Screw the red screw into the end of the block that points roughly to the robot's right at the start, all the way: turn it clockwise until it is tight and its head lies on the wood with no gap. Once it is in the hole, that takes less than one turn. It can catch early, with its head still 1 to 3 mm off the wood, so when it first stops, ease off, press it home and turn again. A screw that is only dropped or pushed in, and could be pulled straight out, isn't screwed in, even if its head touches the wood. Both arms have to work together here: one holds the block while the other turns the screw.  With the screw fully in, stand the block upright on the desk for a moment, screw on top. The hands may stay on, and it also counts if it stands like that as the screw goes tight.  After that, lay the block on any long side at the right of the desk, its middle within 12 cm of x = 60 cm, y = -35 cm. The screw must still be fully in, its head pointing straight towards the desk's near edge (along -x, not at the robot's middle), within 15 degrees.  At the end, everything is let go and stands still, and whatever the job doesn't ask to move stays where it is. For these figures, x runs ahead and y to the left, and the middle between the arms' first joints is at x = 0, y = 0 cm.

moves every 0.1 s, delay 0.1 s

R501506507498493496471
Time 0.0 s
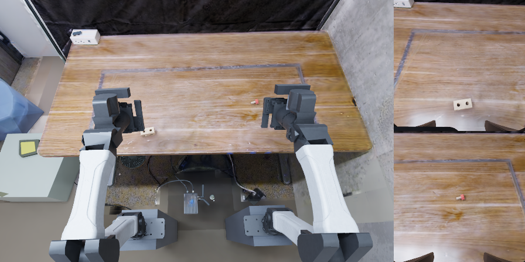C564 R572667345501566575600500499073 L445667344500567574600498502073

R502512515497487493471
R503518522495481490482
R504523525494478488500
R504523525494476487500
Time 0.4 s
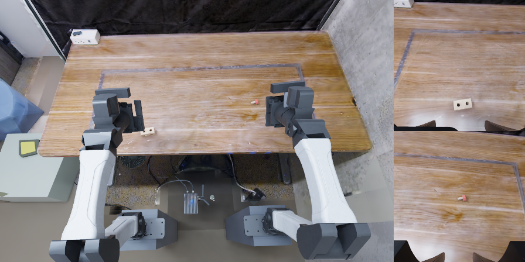C564 R573670349497569573599494509043 L445667344500567574600498502073

R504520525495474487500
R505518526496474487500
R505519526496474487500
R504521525496474487500
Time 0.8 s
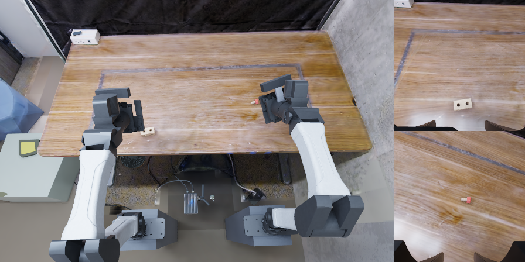C564 R574677357489574567592482535044 L445667344500567574600498502073

R504522524495474487500
R505523524495474487500
R505523523494474487500
R505525520493474487500
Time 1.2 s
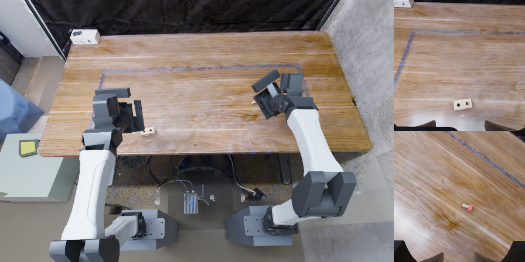C564 R574681365484577562580474553044 L445667344500567574600498502073

R505527517492474487500
R505528515491474487500
R505529515490475486500
R505529515490475486500
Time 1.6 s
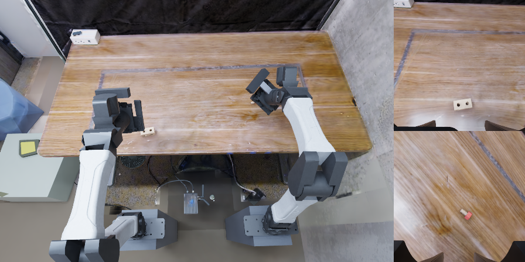C564 R576687374480582554559466573044 L445667344500567574600498502073

R504530515490474487500
R504530513490474487500
R504531513489474487500
R504531512489474486500
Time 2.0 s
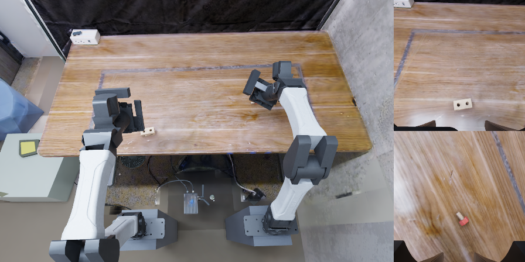C564 R577693381480586547539463584044 L445667344500567574600498502073

R504531513489474486500
R504531510489476486500
R502529507489478488500
R501526504490481489500
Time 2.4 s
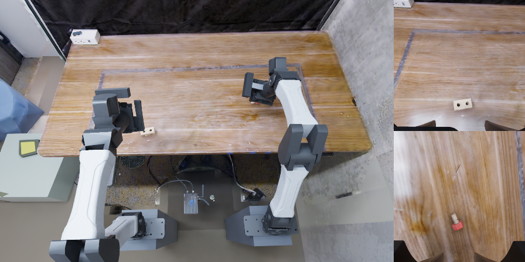C564 R579698389481590539515464592044 L445667344500567574600498502073

R500521498491486492500
R500520497492488493500
R499519497492490494500
R499519500493490494500
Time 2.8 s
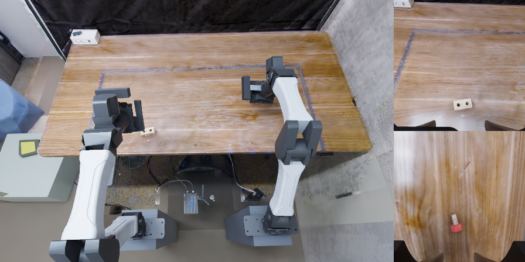C564 R579701391483593534501466594044 L445667344500567574600498502073

R499521500492490495500
R499521499492490495500
R499521499492491495500
R499520496492493496500
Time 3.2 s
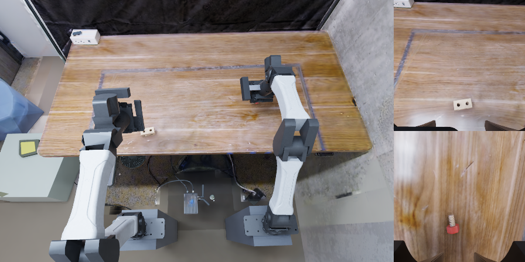C564 R580703394484594531492467594044 L445667344500567574600498502073

R498518494493495497500
R498516492493496498500
R497515492494497498500
R497515493494497498500
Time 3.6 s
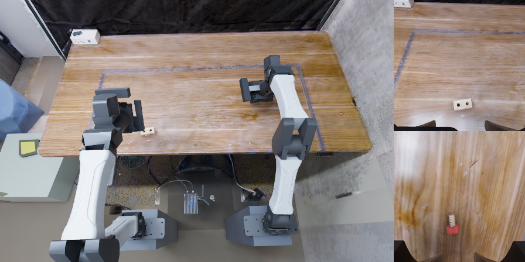C564 R580704394485594529488469594044 L445667344500567574600498502073

R497515494495498499500
R497515494495498499500
R497515493495498499500
R498515493495498499500
R498515493495498499500
R497515493495498499500
R498515493495499499500
R498515493495499499500
R497515493495499499500
R497515493495499499500
R497515493495499499500
R497515493495499499500
R497515493494499499500
R498514494495499499500
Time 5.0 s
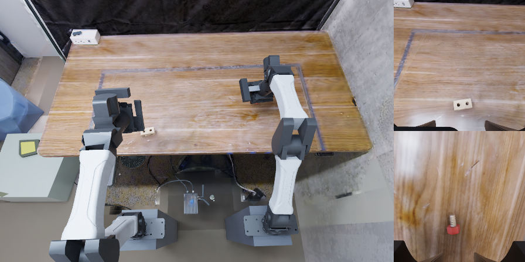C564 R580704394485595529487469594044 L445667344500567574600498502073

R499513494495499500500
R500510495496499500500
R500509495496499500500
R501509496497499500500
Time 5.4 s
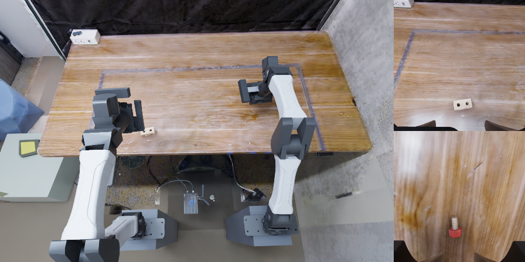C564 R579705394486595527486471595044 L445667344500567574600498502073

R501509496497499500500
R501508496497499500500
R501508496497499500500
R498513502497499500500
R496517507497498499500
R496517507497498499500
R496517505497498500500
R497514502
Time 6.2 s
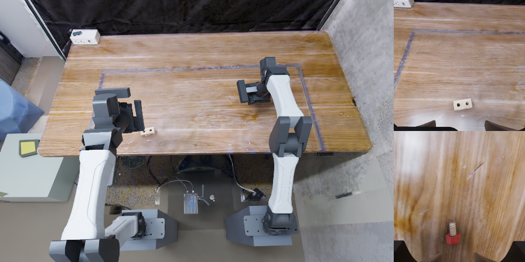C564 R578710395485596525485473595044 L445667344500567574600498502073

R499509502
R500509502
R500510502
R500511502
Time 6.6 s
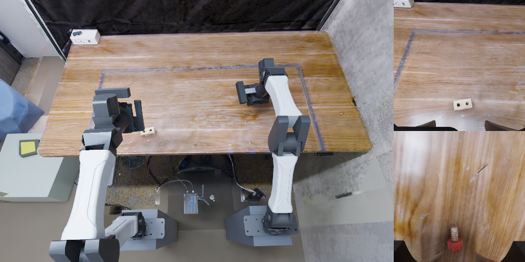C564 R578711396485596525485473595044 L445667344500567574600498502073

R500514501
R500517500
R500517499
R500513500
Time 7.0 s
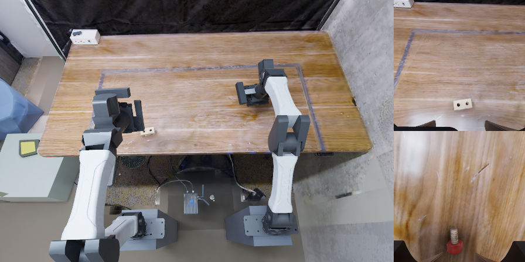C564 R578713396485596525485473595044 L445667344500567574600498502073

R500511500
R500509501
R500508500
R500508499
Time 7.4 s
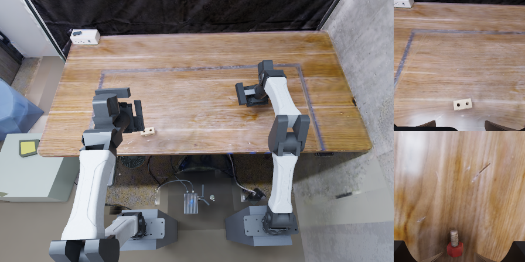C564 R578714396485596525485473595044 L445667344500567574600498502073

R500508499
R500508499
R500508499
R500508499
R500508499
R500508499
R500508499
R500507499
R500505499
hold
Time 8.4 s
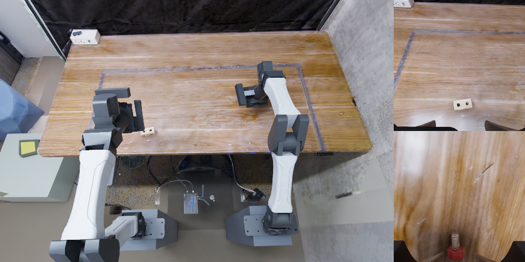C564 R578716396485596524484474595044 L445667344500567574600498502073

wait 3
R500501500
R499502500
R499504499
R499505499
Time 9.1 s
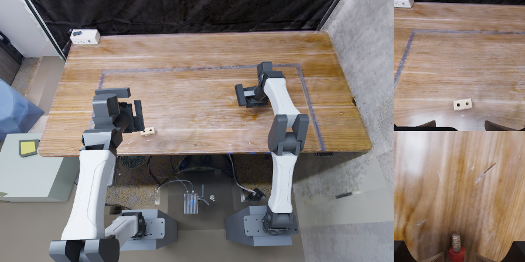C564 R578717396485596524484474595044 L445667344500567574600498502073

R499502500501500500460
R499502500501500500460
R499500503502500500469
R498498508504500501480
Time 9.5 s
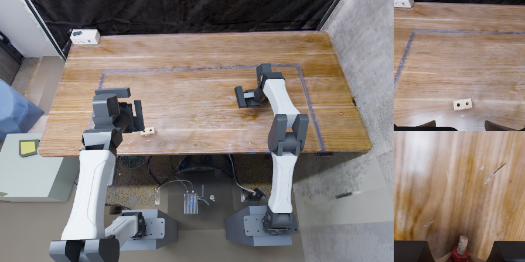C564 R578718394487597521484477596021 L445667344500567574600498502073

R498498508504500501480
R498498508504500501480
R499482507504507501490
R500465507504515501490
R500466506504522500490
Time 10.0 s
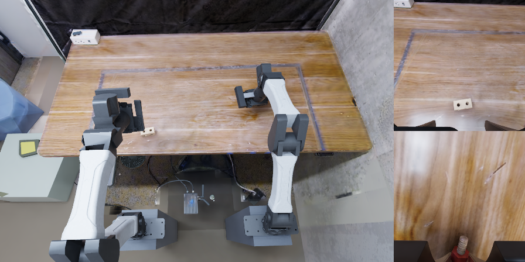C564 R578717394487597522487476596021 L445667344500567574600498502073

R499472502503526500490
R499488492500528501490
R501497487497529501490
R502497488498530501490
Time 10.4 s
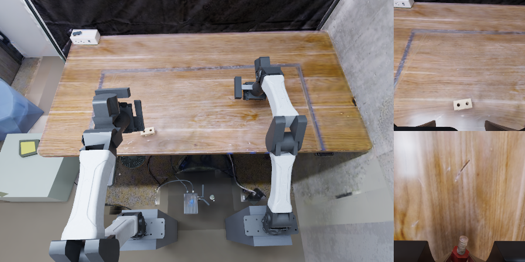C564 R577711396492596528505472596021 L445667344500567574600498502073

R503497490499531501490
R503496491500531500490
R502495492500531500490
R501494492500530500490
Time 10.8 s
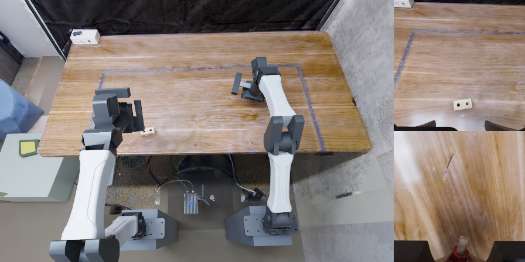C564 R578712394500596528530474592021 L445667344500567574600498502073

R501494492500530501490
R501495490500530501490
R501496489500531500490
R501502489499525500490
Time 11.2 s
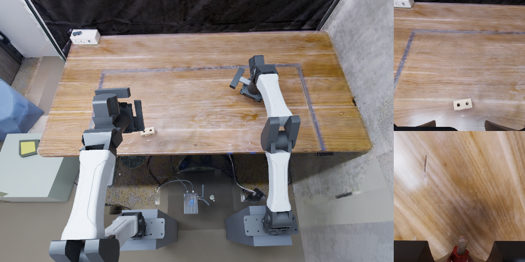C564 R578711393507596528553473581021 L445667344500567574600498502073

R500506491499518500490
R500509491499512500490
R500508493499509500490
R500506496500507500490
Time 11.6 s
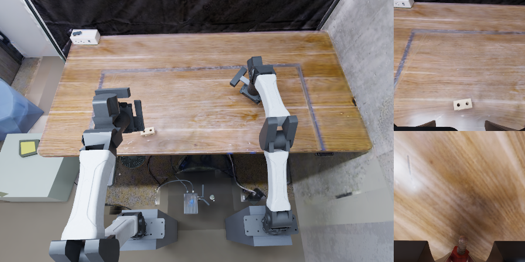C564 R578716390512597523565475572021 L445667344500567574600498502073

R499499501503505500490
R499501502503504500490
R499502501502503500490
R498499502503503501490
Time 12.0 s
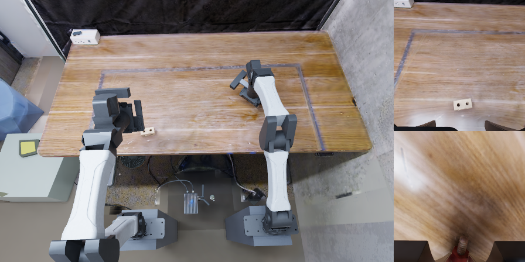C564 R579718389514597522566474570021 L445667344500567574600498502073

R498499502503503502490
R498499502503503502490
R498499502502503502490
R498499502502503502490
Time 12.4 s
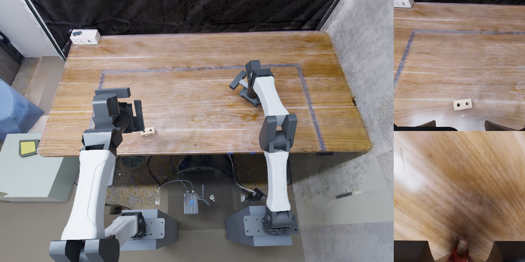C564 R579718389514596523566474570021 L445667344500567574600498502073

R498499502502503502490
R498499502502502502490
R498499502502502502490
R498499502502502502490
R498499502502502502490
R498499502502502502490
R498499502502502502534
R498499502502502502534
R498499502502502502532
R492503496499501505511
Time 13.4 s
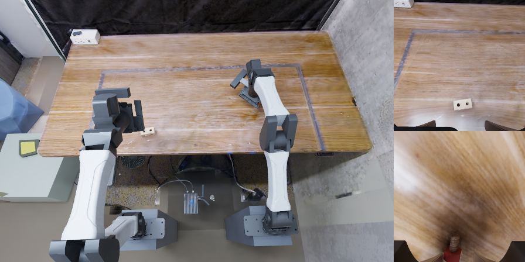C564 R582716392518594528567467567055 L445667344500567574600498502073

R488505492497500506500
R488505492497500506500
R488505492497500506500
R488505492497500506500
